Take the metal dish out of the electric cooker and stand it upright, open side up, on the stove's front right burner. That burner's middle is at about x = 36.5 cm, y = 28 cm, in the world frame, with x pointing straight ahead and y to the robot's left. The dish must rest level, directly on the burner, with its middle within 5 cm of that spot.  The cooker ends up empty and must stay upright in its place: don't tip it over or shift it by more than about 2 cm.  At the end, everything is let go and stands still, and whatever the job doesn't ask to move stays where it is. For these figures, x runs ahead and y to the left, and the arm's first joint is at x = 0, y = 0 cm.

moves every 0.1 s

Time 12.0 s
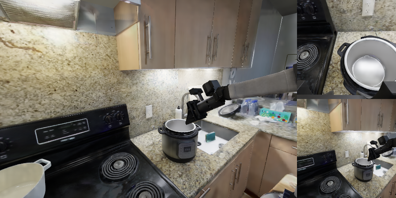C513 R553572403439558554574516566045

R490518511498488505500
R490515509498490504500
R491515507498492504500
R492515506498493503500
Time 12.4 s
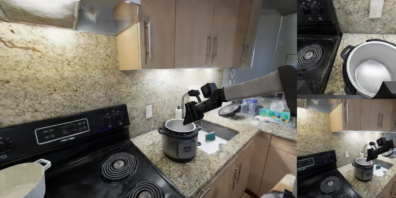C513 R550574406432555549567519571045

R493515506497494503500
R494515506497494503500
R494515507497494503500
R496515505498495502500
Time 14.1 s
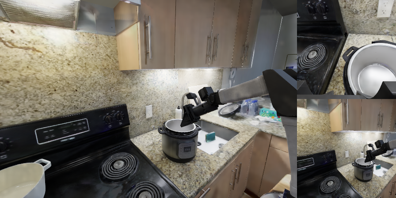C513 R547579411427553543561523576045

R475520520494502507500
R470523518491502511500
R474516508491501509500
R476514504491500509500
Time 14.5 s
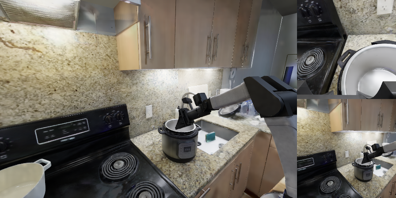C513 R542587417424550542561531573045

R477511505494500508500
R477510506495500507500
R479513501495500505500
R482512500496500503500
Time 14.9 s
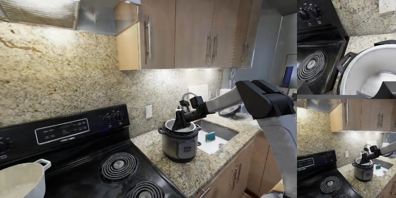C513 R537591420421547540559538572045

R484510500498500502500
R487509501
R489506500
R490506500
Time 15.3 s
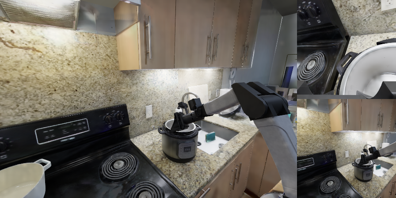C513 R535594420421547539558539571045

R490506500
R490508500
R490510500
R492508499
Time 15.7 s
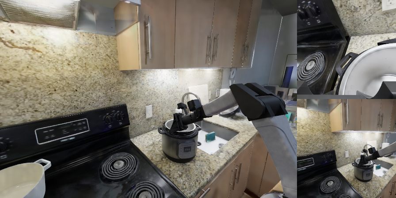C513 R533595421420546539558539572045

R493506498
R494503499
R494502499
R494502499
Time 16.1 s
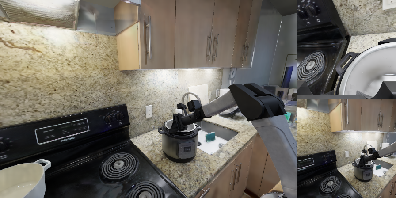C513 R533596421420546539558539572045

R495503499
R497503499
R500503500
R501502500
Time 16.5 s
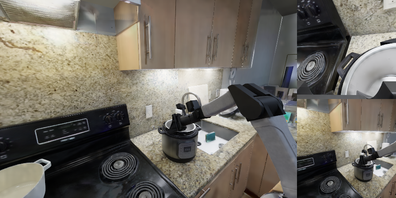C513 R532596421420546539558539571045

R501502500
R501502499
hold
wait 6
R501501499499500500460
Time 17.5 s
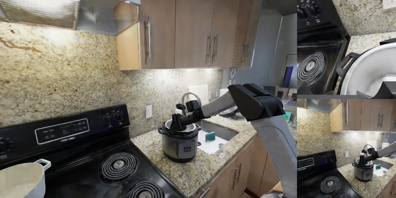C513 R532596421421546540558539571038

R500501499499500500460
R500501499499500500470
R500501498499500500479
R500501498499500500479
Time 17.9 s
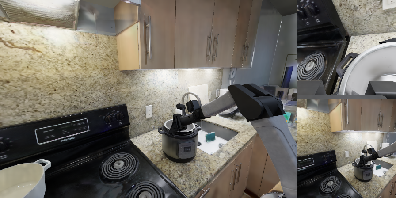C513 R532596421421546540558539571022

R500501498499500500479
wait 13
R497491499
R494482499
R494478500
R494475500
R494474500
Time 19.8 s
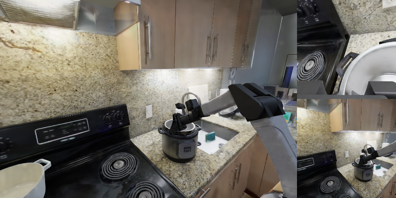C513 R532596421422549539559539571021

R494474500
R494475500501500503490
R494477500501500503490
R493477500501500503490
R494478500501500503490
R493479500501500503490
R494480500501500503490
R494480499501500503490
R494481499501500503490
R494481499501500503490
R494481499501500503490
R494481499501500503490
R494481499501500503490
R494481499501500503490
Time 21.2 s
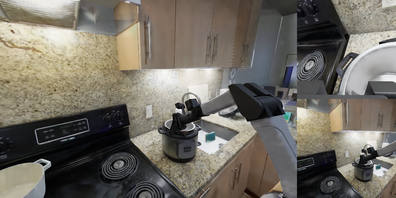C513 R532595421422549539560539570021

R494482499501500503490
R495483500501499503490
R495484499502499503490
R495485499502498503490
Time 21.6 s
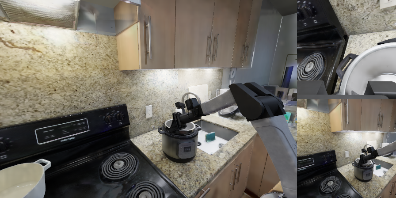C513 R532594421423550541562539568020

R495487498502497503490
R494489497502496503490
R494490497501496503490
R494490497501496503490
R494490497501496502490
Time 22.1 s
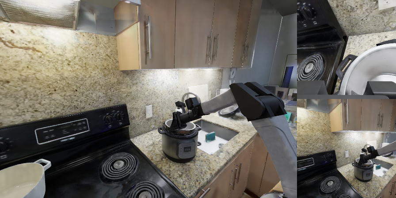C513 R532593422424549541562539568019

R494491497501496502490
R494491497501497502490
R494491497501497503490
R494492498501497503490
R494492497501497503490
R495492497501497503490
R495492498501497503490
R495493497501497503490
R495493498501498503490
R495493498501498502490
R495493497501498502490
R495493498501498502490
R495493497501498502490
R495493497501498502490
R495494497500498502490
R496494497500498502490
R496494497500498502490
R496494497500498502490
R496494497500498502490
R496494497500498502490
R496494497500498502490
R496494497500498502490
R496494498501498502490
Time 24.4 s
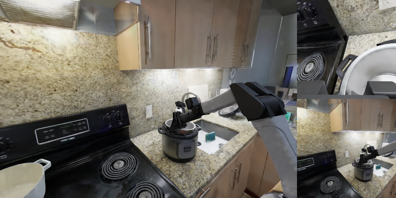C513 R532593422423550541562539568019

R496495498501498502490
R497499497500497501490
R497504497500496500490
R497508497500496500490
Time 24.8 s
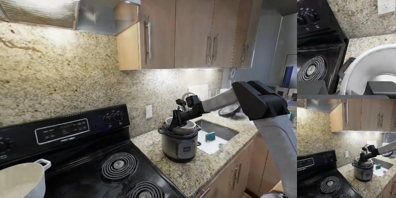C513 R532590422423548543562540568019

R497508497500496500490
R497509497500496500490
R497504497506496494490
R497500498512497489490
R498499499518497484490
R499504500521497481490
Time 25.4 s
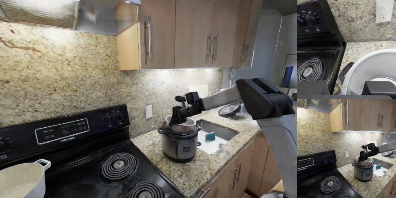C513 R532583423426547549565528571015

R500515498519497479484
R502526498517497477486
R503533500513497480486
R506535502509497483486
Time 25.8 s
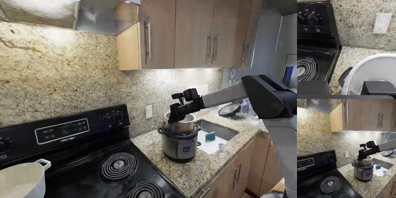C513 R530579422431546555566512574014

R508535502505497486490
R508536502504497487490
R508536502503497487490
R508536502503498488490
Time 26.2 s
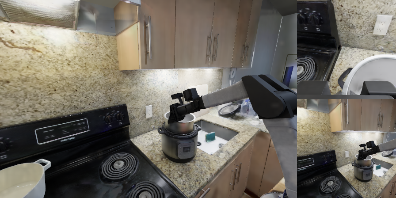C513 R530579422431546555566509575014

R508535502502498488490
R508535501502498489490
R508535502501498489490
R508535502501499489490
R508535502501499489490
R508535502501499489490
R508535502501499489490
R500500500500500500490
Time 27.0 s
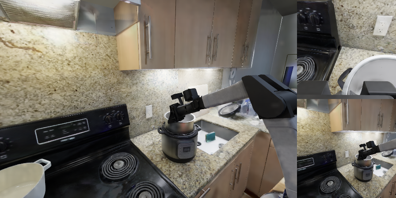C513 R530579422431546556566508575014

hold
hold
R500505500
R500510501500498497490
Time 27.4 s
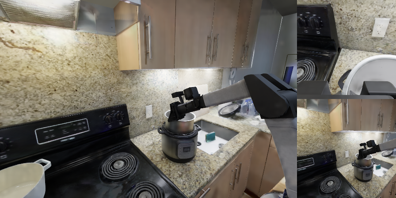C513 R530576422431544557567509574014

R500511501500498497490
R500511501500498497490
R503508500500496491490
R507505500500494485490
R510500504505495484490
